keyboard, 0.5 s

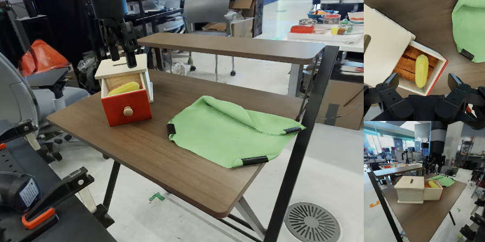R -168 183 615, 0 100 1, 62 0 -78, 85. Camera 340, -6 52 85, 99 11 0

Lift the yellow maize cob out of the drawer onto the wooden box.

> r1
